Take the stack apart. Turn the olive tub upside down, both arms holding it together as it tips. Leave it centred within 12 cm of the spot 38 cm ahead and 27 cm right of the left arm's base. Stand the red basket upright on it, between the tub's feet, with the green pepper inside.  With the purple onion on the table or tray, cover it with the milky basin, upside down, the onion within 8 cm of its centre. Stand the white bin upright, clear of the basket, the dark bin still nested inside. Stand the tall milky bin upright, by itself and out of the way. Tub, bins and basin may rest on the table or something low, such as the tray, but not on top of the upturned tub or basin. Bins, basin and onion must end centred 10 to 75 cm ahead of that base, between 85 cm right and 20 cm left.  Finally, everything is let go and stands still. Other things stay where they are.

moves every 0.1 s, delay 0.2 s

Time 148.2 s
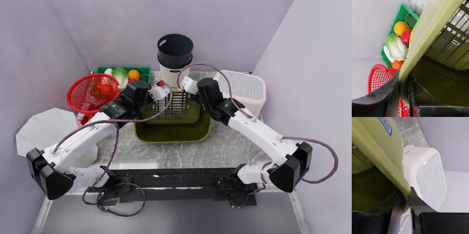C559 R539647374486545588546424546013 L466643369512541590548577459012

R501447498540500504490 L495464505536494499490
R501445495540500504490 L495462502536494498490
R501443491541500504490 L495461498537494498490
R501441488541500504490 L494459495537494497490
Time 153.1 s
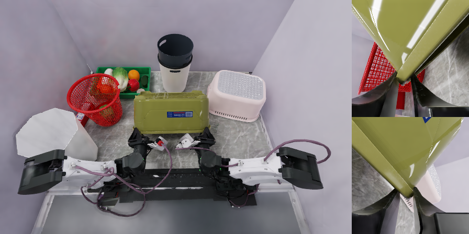C559 R538671337486504599546412510021 L462672334504504600545589495018

R490534514494501511500 L503534513495503486500
R490529516494502513500 L506528514495503483500
R490526516493502515500 L507525514495503481500
R490522515493503516500 L508521513494503479500
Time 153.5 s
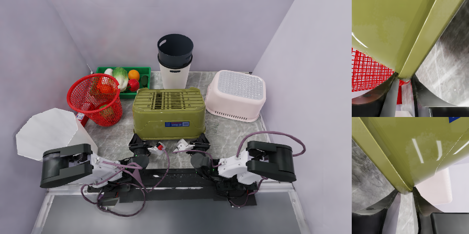C559 R537690338485516598535409520020 L458691336502516599533593485019

R489519515493503517500 L508518512494502478500
R489514513494504517500 L509512509496501478504
R490513512494504516504 L510512507496501478500
R491512511494504516500 L511511507496500478504
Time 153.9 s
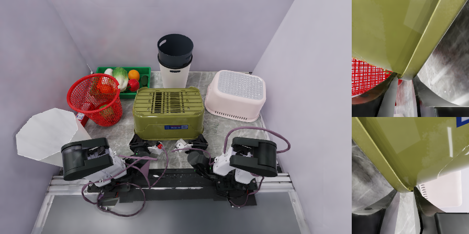C559 R536697341485522596534410526023 L457698339503523597532592478022

R491512510493504517500 L511510507496500478500
R491510510494504516500 L511507506496500478500
R492509509494504516504 L512507506496500479504
R492510509494505516500 L512508506496500480500
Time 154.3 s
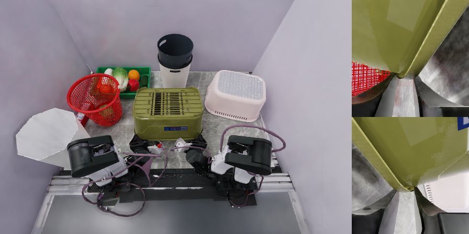C559 R536700342485525596534411529024 L456701339503526597533591475025

R492511510494505516500 L512509506496499480500
R492511510494505515500 L512509507496499481504
R492507509495505515500 L513505506497499481500
R492504509497505515504 L513502507498498481500
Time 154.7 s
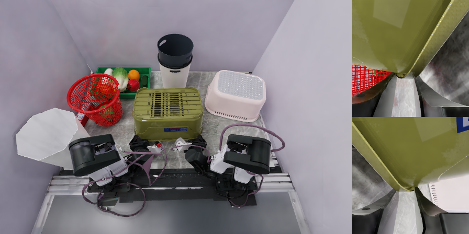C559 R536704342485530594535412533026 L456704340504530595535589471027

R493501508498505515535 L513499506499498482533
R493500508498505515535 L513498506500498482533
R492498508499504512528 L514496507501499484526
R490495507500502509500 L517493507502501487500
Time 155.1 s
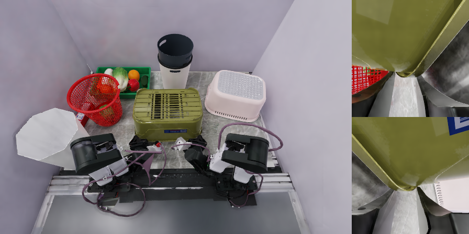C559 R536706342486532594539415535045 L455706340503532595539587469045

R491493507501502506500 L516493507502502489500
R492493506502501504500 L516493506502503491500
R493493504502500502500 L513493505502503494500
R498496502 L505495502
